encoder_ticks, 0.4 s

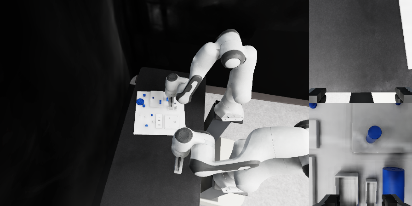R joints 6 14 -1 -150 4 162 36, 419 -218 72, -4 1 -100, 17 -99 -2, 47. L joints 0 -37 1 -159 0 119 46, 324 256 301, -4 0 -100, 0 -100 0, 78. Camera 400 562 1298, 10 -52 -85, -98 -18 0
2111,2207,2036,337,2099,3893,2456,47,2051,1625,2055,241,2053,3404,2567,78

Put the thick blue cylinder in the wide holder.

2057,2241,2016,339,2087,3946,2380,47,2051,1625,2055,241,2053,3404,2567,78
